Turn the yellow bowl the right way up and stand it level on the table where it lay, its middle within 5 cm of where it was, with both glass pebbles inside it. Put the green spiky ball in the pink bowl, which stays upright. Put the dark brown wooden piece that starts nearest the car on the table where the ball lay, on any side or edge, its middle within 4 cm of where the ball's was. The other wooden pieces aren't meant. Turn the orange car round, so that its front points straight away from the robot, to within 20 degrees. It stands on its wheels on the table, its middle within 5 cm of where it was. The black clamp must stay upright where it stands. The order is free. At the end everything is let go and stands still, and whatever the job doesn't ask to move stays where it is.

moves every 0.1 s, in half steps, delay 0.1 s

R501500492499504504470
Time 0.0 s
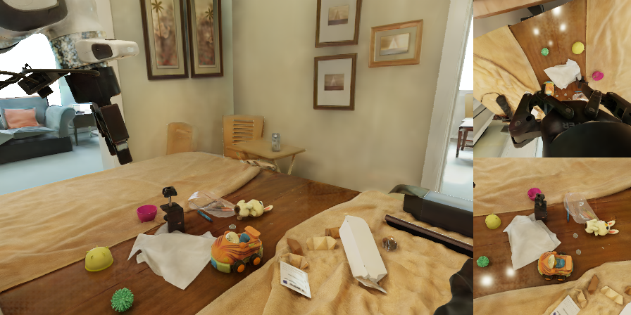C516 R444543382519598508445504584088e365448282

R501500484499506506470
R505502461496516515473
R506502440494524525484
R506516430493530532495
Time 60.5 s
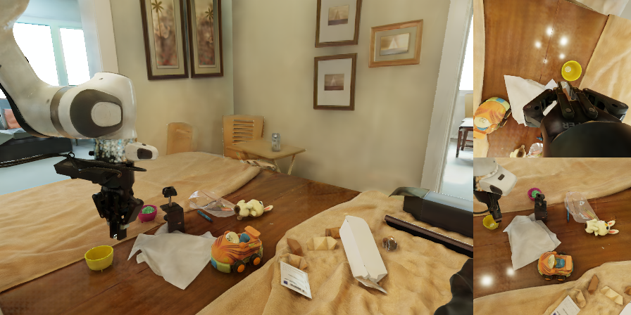C516 R427591396495599489410500543018e401448320

R454516481499506496490
R463512488499506496490
R470514493499504496490
R477514496
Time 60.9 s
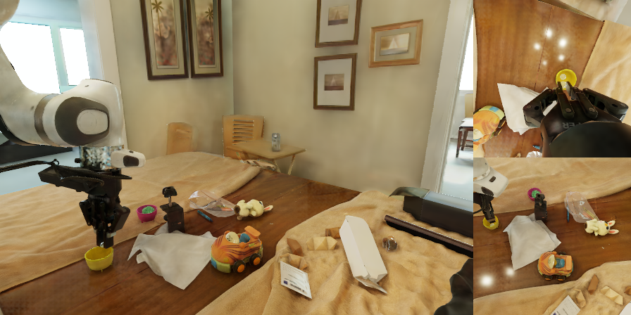C516 R422594394495599489410500544018e400448320

R482514499
R484516501
R486518502
R489520504
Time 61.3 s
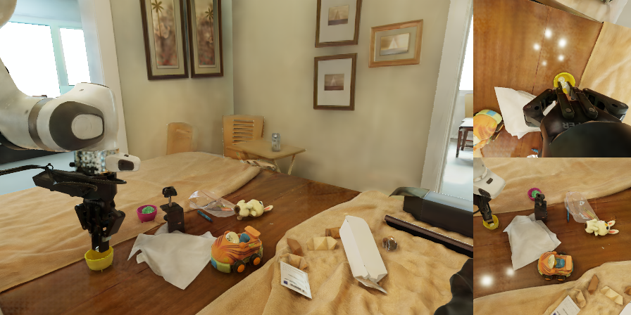C516 R420596393495599489410500544018e400448320

R490522504
R493520505
R495514507499502496514
R495508507499502496505
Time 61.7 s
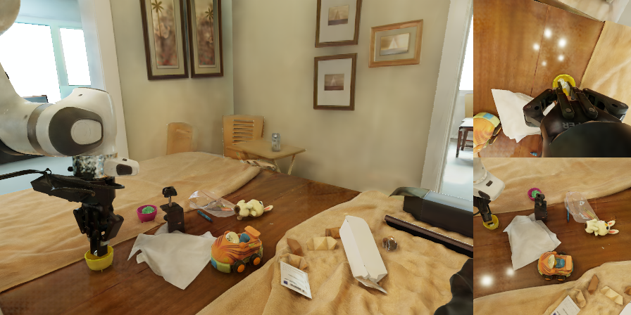C516 R420598392495599489410500544018e401448321

R497506507499502496505
R497504507
R497504507
R497504507
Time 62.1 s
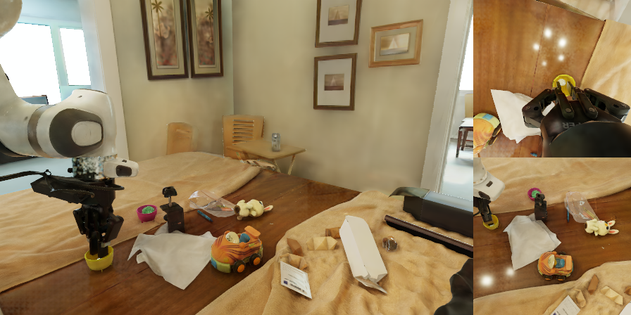C516 R420599392496599489411501545023e401448322

R497502507
R501500504
R503500504
R503500504
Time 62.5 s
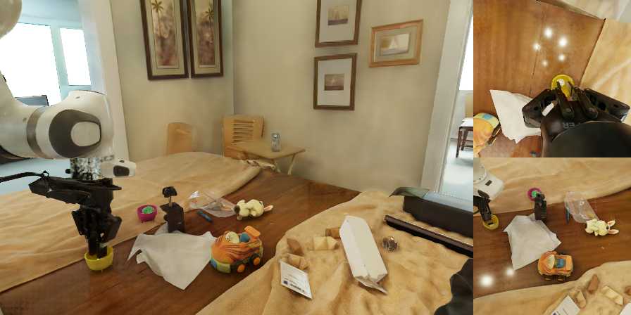C516 R419599393497599489411502545023e401449322

R503500504
hold
hold
hold
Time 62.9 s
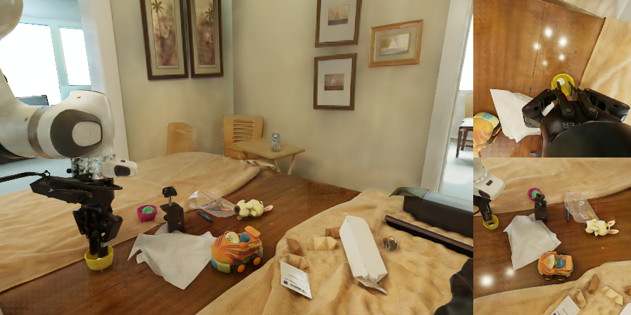C516 R419599393497599489411502545023e402449322

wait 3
R500492498
R502484498
R502466498
R504448497
R521436494500504500500
R535430494500506500500
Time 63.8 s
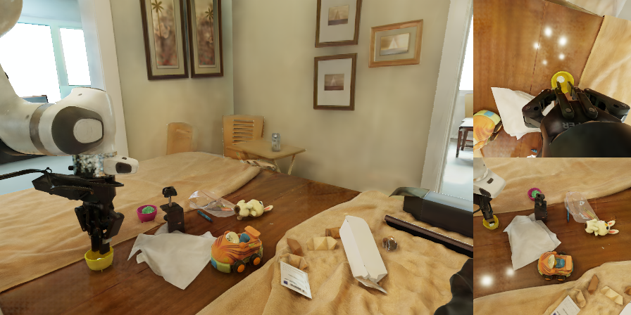C516 R420596395497599489411502546023e401448321

R560436494502510500500
R578444493502514500500
R565462491500512502500
R570472492500514502540
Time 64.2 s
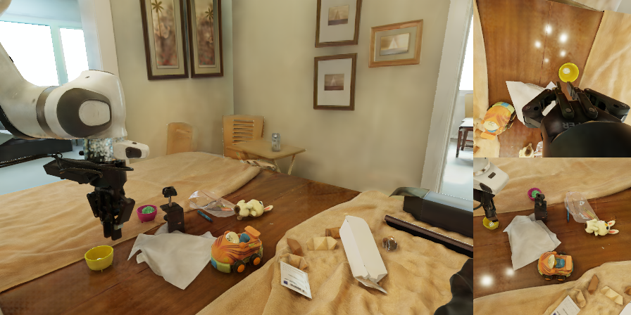C516 R430589396499600492415503552023e399447318

R572480496501514504540
R573484500501514504540
R582490502501514504540
R588496503501514504540
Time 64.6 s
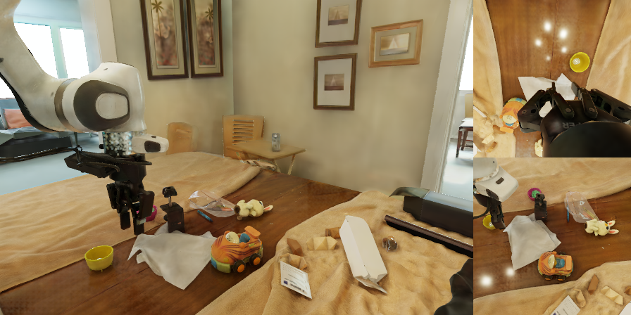C516 R442586396499600494420503560056e401447317

R592500505500514502532
R569502502498510502522
R572504504498510502513
R574502506498512502500
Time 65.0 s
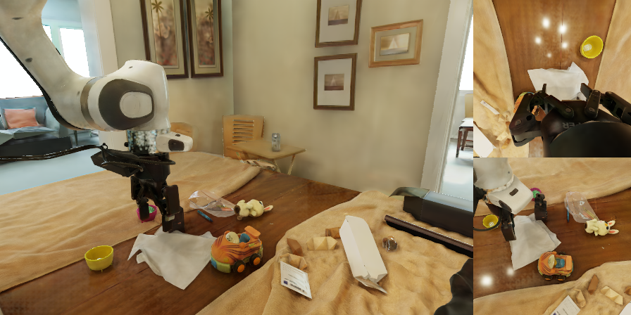C516 R454586397499600496424502565088e407449319

R586502508498516502500
R570502504498514502500
R572502504498514502500
R576502505498516502500
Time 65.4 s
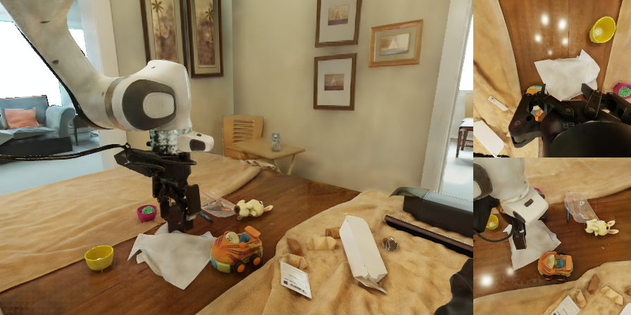C516 R465586399499600497429502570088e412451321

R586502508500518502500
R568502505498514502500
R572502504498514502500
R576502507498516502500
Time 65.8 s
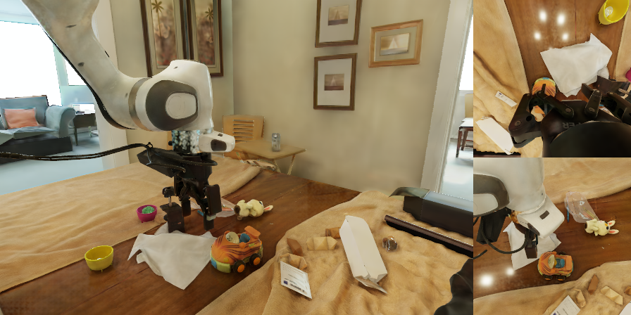C516 R477586400500600498435501576088e417454323

R585502508500518502500
R568502507500514502500
R561506504501512504500
R554506505499510504500
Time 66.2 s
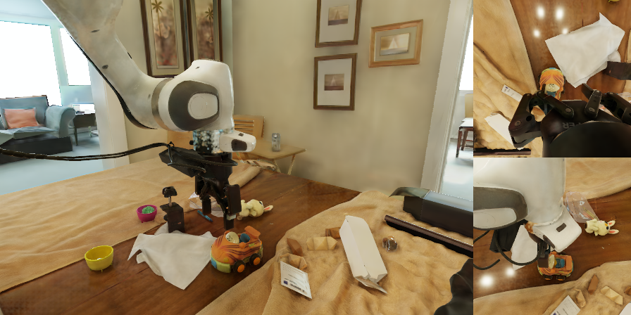C516 R488586401501600500440501580088e422456325

R549504504499510504500
R543504505499510504500
R531502503499508504500
R525504502499506504500
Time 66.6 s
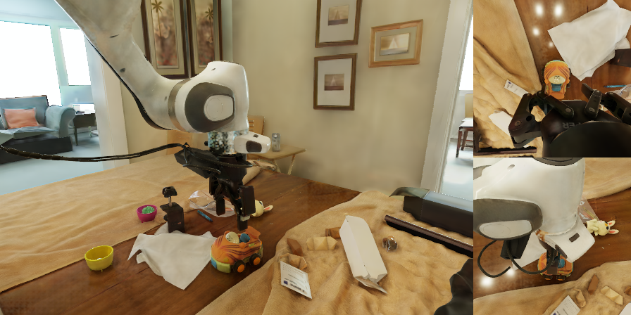C516 R495586402501600500444501583088e425459327

R520506501499506504500
R518506499499506504500
R518506497499506504500
R518506497
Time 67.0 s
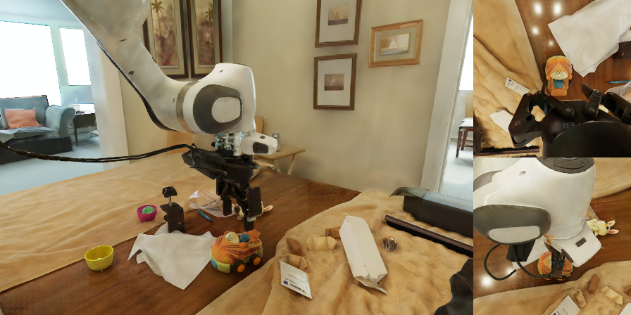C516 R498587402501600500446500584088e427461328

R516506497
R514508498
R508506497
R503504495
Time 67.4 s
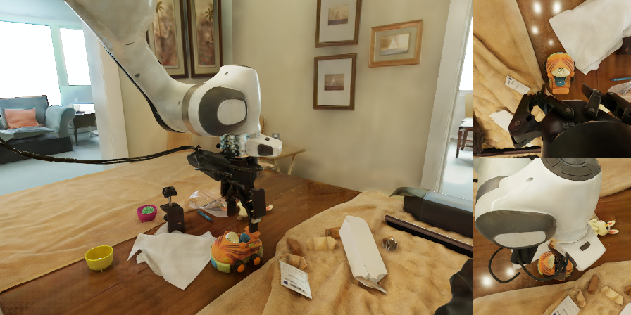C516 R500588403501600500446500584088e429462328

R501500494
R499498494
R499498494
R499498494
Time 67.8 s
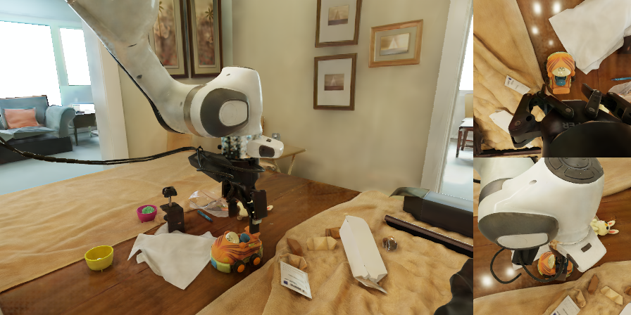C516 R501589402501600500447501585088e429462329

hold
hold
R496500503
R497500505
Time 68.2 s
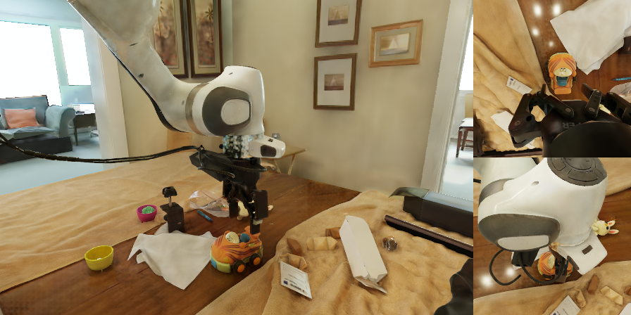C516 R501588402500600499447500585088e430462328

hold
hold
hold
hold
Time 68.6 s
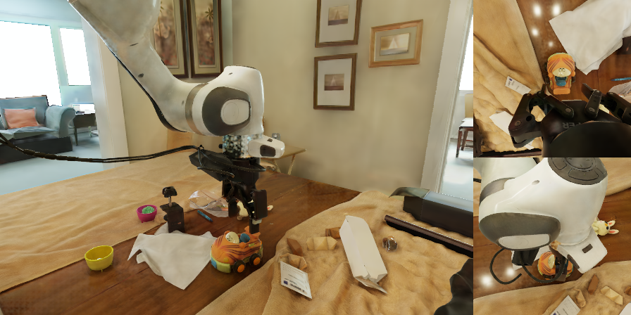C516 R500589402499600500447500585088e430463328

hold
R500506498
R500510500
R502524500500498500500
R502538500502496498500
R504546501502494498500
R507550503504492497500
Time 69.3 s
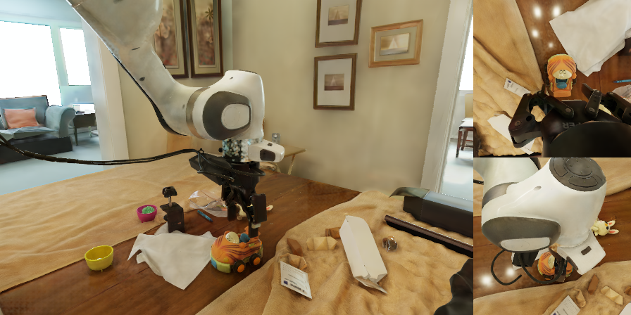C516 R500592402498600499446500584088e431464329

R509544505503494495500
R509536505503494495500
R509524505503496495500
R509514505503496495500
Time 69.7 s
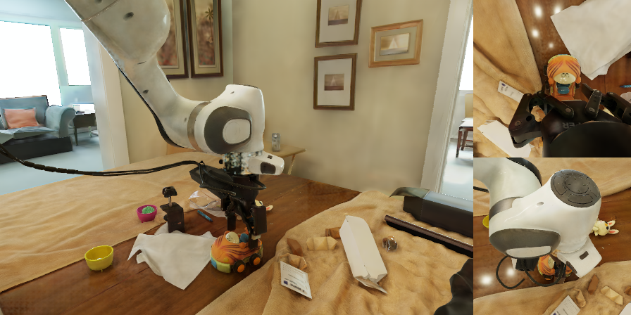C516 R499598401498600498445500583088e433466330

R511506506503498495460
R511502506503498495460
R511502504503498495460
R509502505503498495460
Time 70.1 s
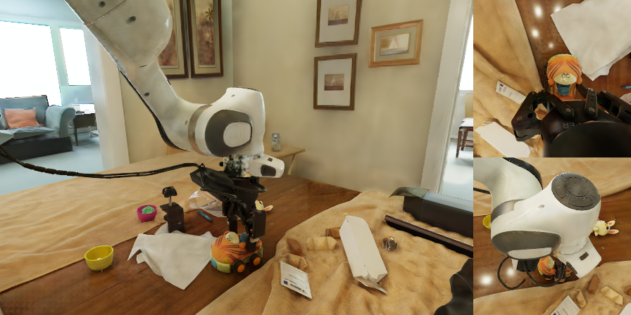C516 R500599402498600499445500583065e434467331

R507504503503498495460
R507504503503498495460
R502504500502498498460
R500506498502498498460
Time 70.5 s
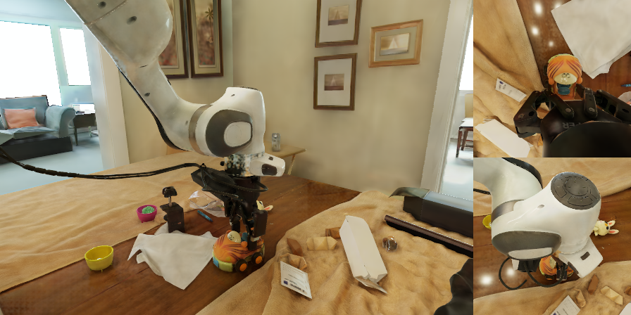C516 R501598403499600500444500583064e434467331

R497506496
R497506494
R495506493
R495506493
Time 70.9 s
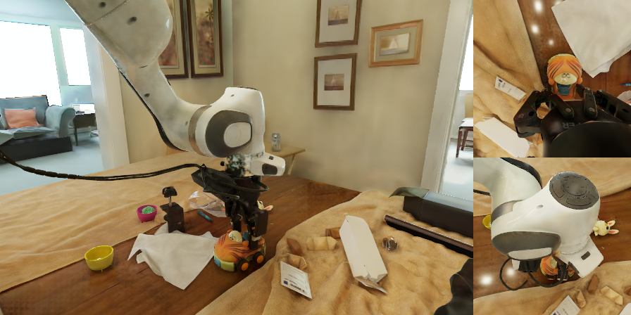C516 R501598403500600501444500583064e434466331

R495500493
R495494493
R493478493
R492460491
R486444488
R481428483
R477422482
R470424479
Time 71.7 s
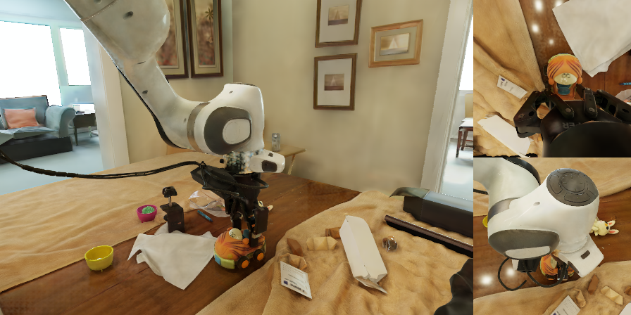C516 R502595402502600501443500582064e432465330

R471438483
R473454486497502505490
R478464490497502507490
R481470493497502507490
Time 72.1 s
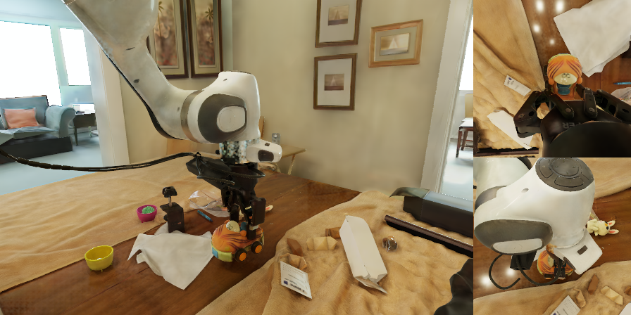C516 R500591401502600501443501582064e430462328

R483470495499502506490
R485470496
R487472496
R491478497
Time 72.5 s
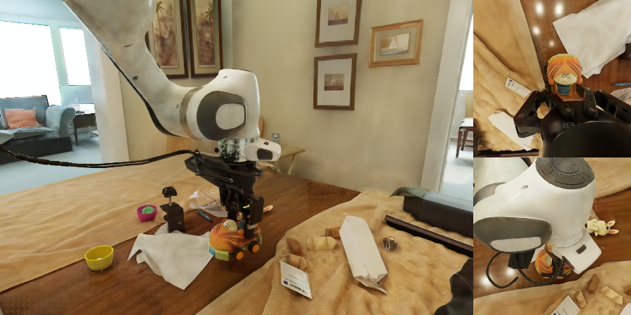C516 R498589400500600500443500582064e429461327

R495488497
hold
R500504498
R500506500
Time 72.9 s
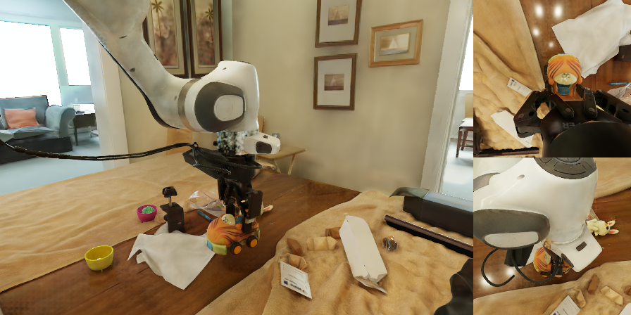C516 R498586400499600500444500583064e428460326

R502504502
R503504504
R503502506
R503502506
R503502504
R505502503
R505502503
R505502503500520498490
R505502503500540498490
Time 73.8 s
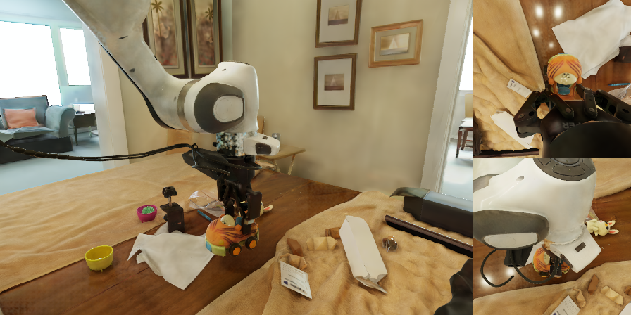C516 R497587400499600500444500583064e427460326

R505502503500582498490
R505502503500614498490
R505502503500636498490
R503500506498646498490
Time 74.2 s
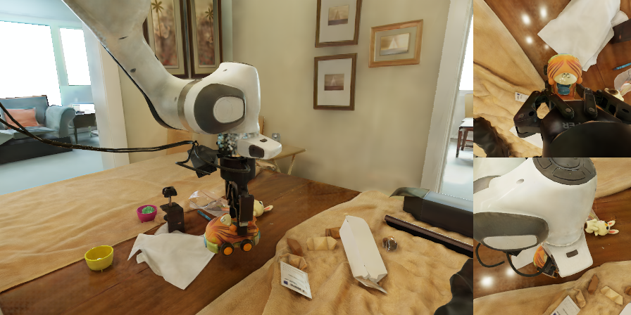C516 R497587399498600500488499599064e427460327

R503500506497650496490
R503498506497652496490
R505496505497654496490
R505496503499654496490
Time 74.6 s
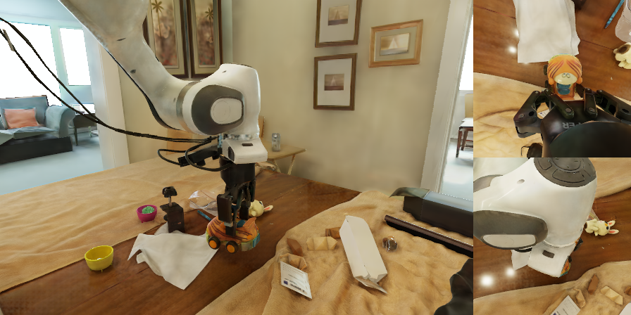C516 R497588400498600500560501580064e425460329

R505494503499654496490
R505494503499652496490
R503496504499652496490
R502496502500654498490
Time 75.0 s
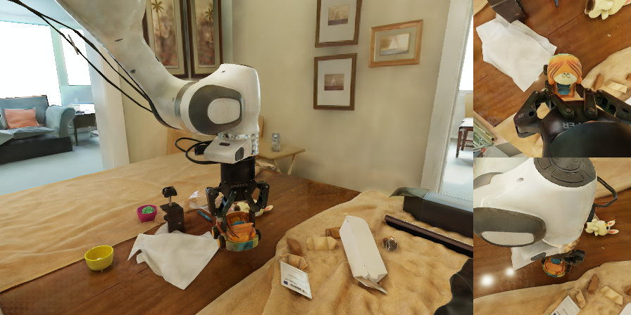C516 R498587400499600500599501516063e423460331

R502496502500640498490
R502498500498628498490
R502500500498600498490e471502529
R500500500498576498490e457506544
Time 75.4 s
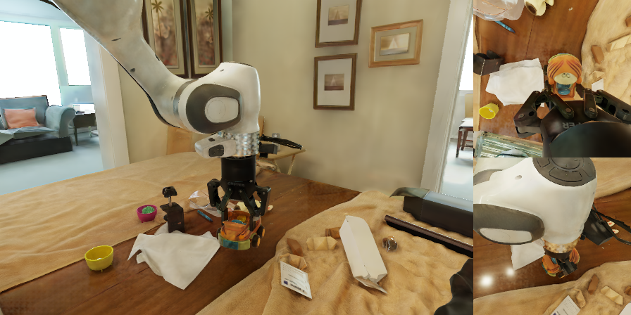C516 R498587400499600501588501452063e420460334

R498508500498548498490
R498512502495528497490
R498528500496514499490
R502536498496510499490e483522543
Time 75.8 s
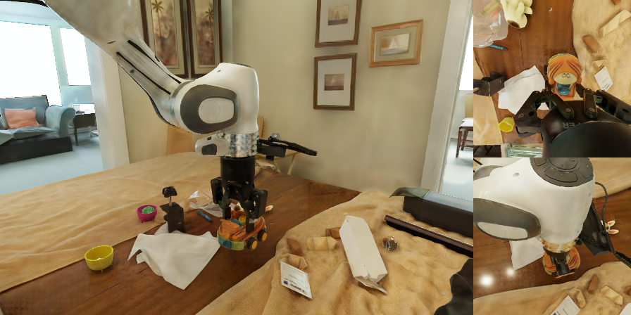C516 R497588401499600501578501438063e416461338

R506532497498508498490e481522544
R508532499
R509528503
R511526504
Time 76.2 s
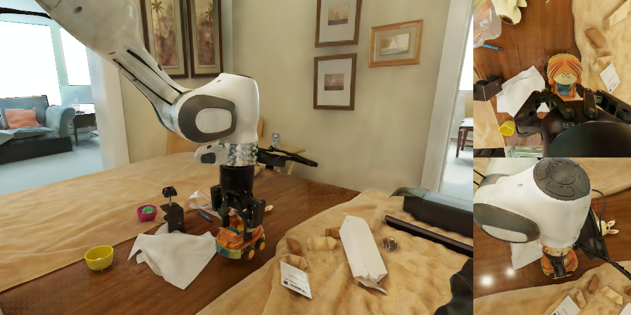C516 R496593400497600500576502435063e415463343

R515522504499500494490e482522538
R515520504499498494490e478522540
R515518506499498494490
R514518508499498494490
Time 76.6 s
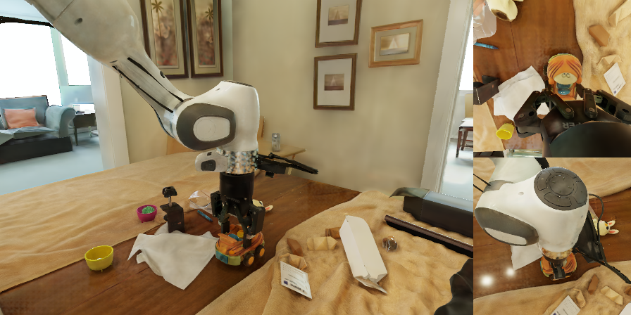C516 R496596399497600500576502435063e414465346

R514514508499498494490
R517508507499500494525e482518527
R517502507499500494525e484516525
R515502506499500494525
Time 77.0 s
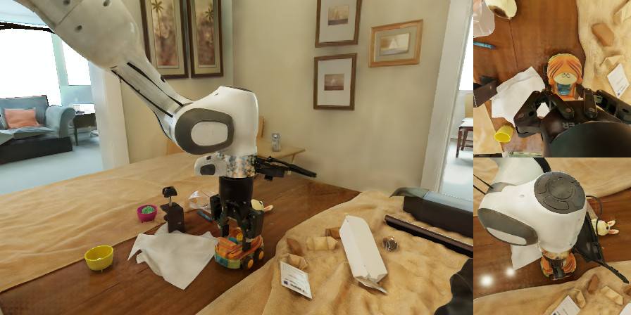C516 R496598400498600501576502435071e413467348

R513502506497498494517
R513502504497498494507
R511500504
R509502503
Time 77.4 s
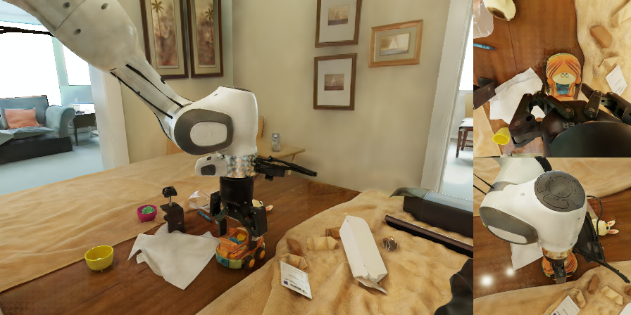C516 R497598400499600500576500435088e412468350

R504502501
hold
hold
hold
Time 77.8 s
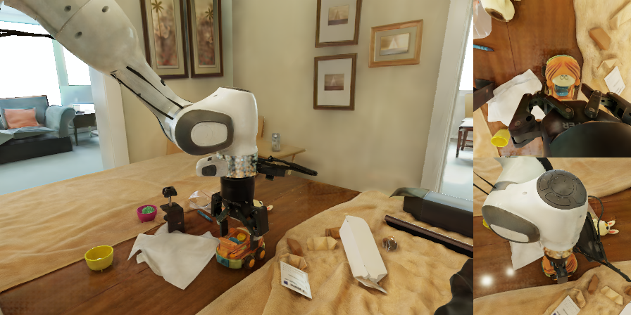C516 R498599400500600499576499436088e411468351

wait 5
R498490500
R498480500
R500456500
R500434500500498502500
R509426503500486502500e481478483
R514426502499474504500e489484486
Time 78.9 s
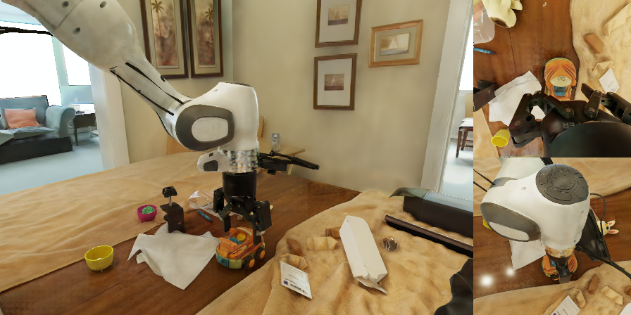C516 R500593401502600500577498437088e410467350

R527438504499460504500
R534452508497452507500
R540466507497450507460
R547476504495450505460
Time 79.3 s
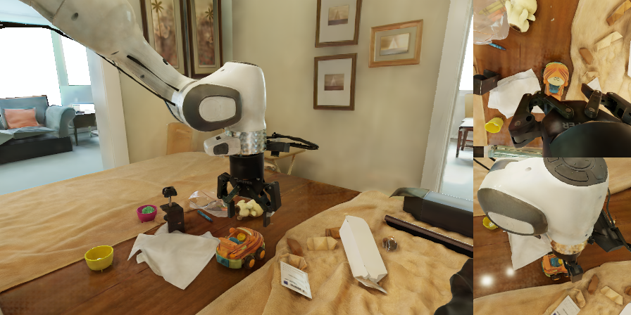C516 R505585403502600502589499455085e411467349

R552488505495452505460
R552498505492454503463
R552508507492454503474
R552514509492456503484
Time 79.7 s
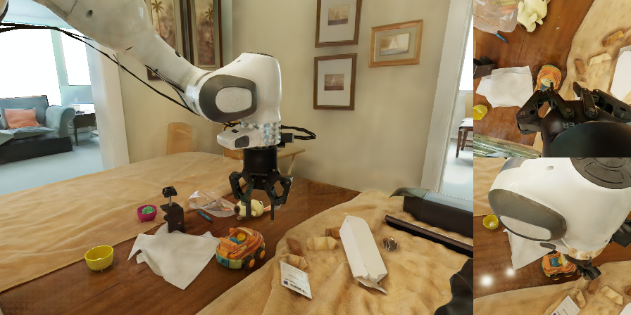C516 R513582405502600503597499477043e415469349

R559526510492454503494
R565536511492452503500
R550532506491464506500
R545536504491468506500
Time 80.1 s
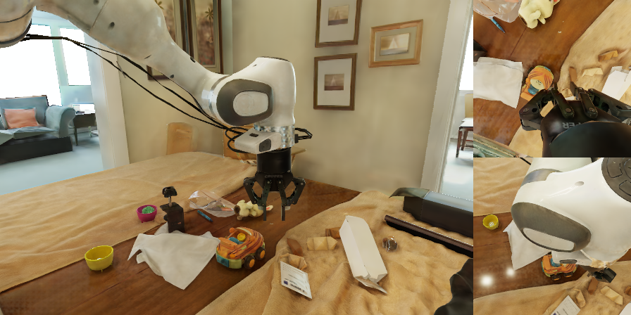C516 R521586407502600503600498499037e421474351

R539536505493472505500
R538534508492474503500
R533532504494476503500
R529528503495480505500
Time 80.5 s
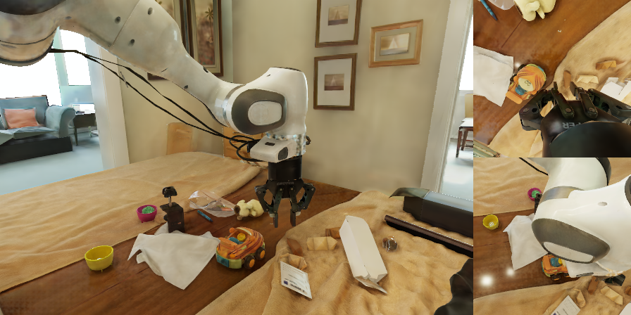C516 R526590408502600502599497512037e427480353

R524524500495484505500
R520518499495486505500
R518516499495488505500
R514516500495488505500
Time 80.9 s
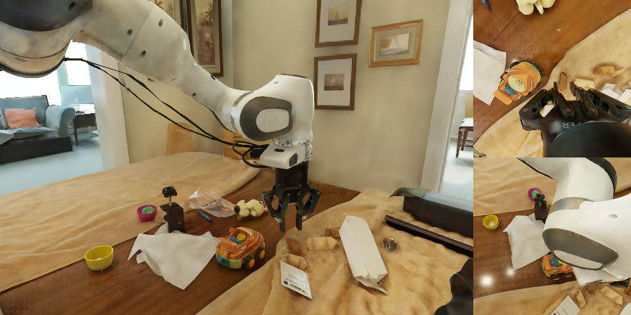C516 R530593409502600502598497519037e430484354

R514516498495490505500
R511516496495492505500
R507512493493494505500
R503508493493496507500
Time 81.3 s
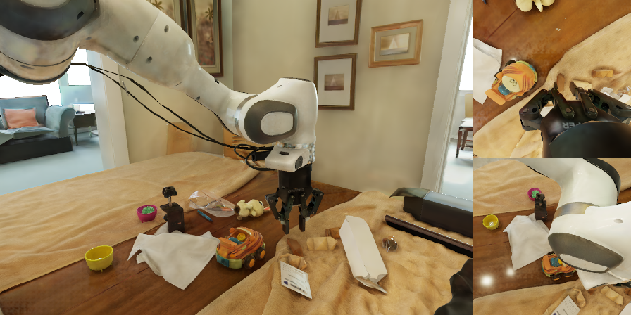C516 R531595410503600502597497524037e431486354

R501506492495498507500
R501504492495498505500
R498504490495500505500
R499502492495500505500
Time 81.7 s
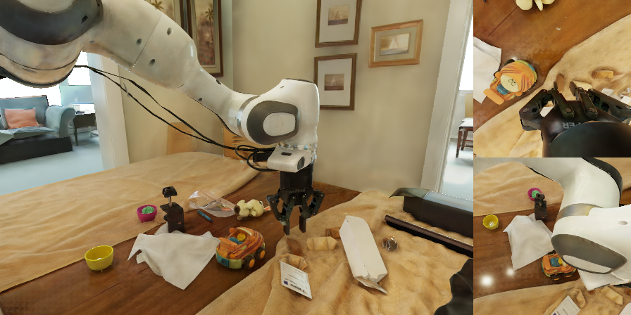C516 R531595410501600501597499525037e432487354

R499502494
hold
hold
hold
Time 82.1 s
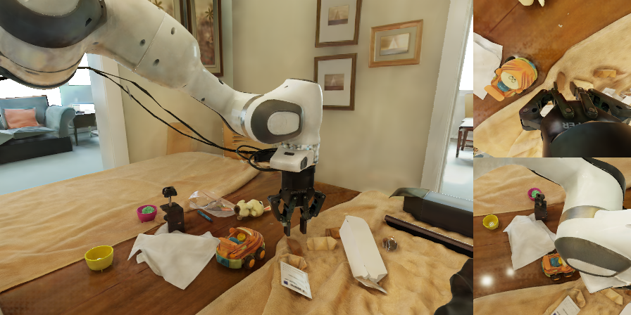C516 R532595409499600500597501525037e433488353

hold
hold
hold
hold
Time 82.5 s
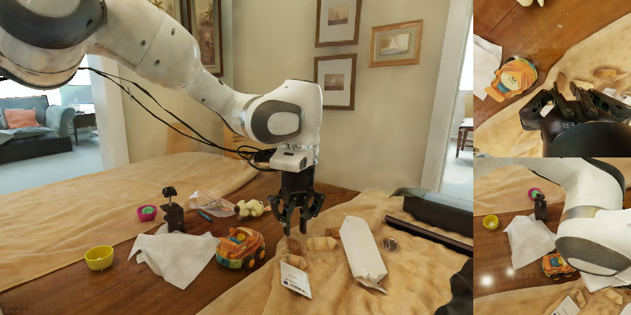C516 R531595409499600500597501524037e434488354

hold
R500504500
R500508500
R500520500
R500530500
R502538502502502498500
R505542503
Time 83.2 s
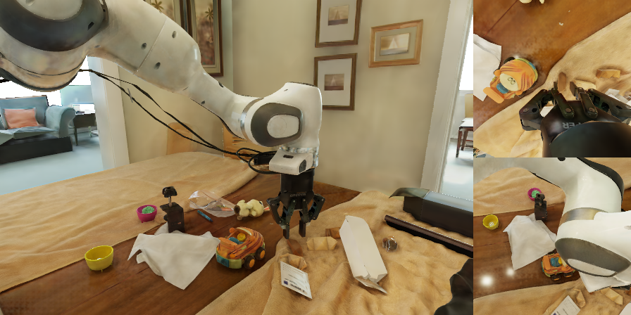C516 R531598408499600498597502524037e434489354

R507538507
R507532507
R510524509506502497500
R510516509506502497500
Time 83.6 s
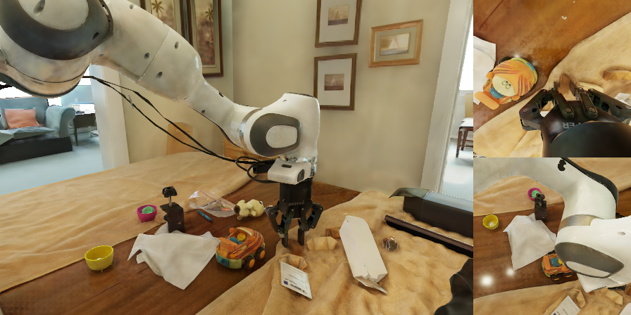C516 R530603408499600497597502524037e434491355

R510510509506502497463
R510506510508502497463
R510504510508502497467
R510504510508502497477
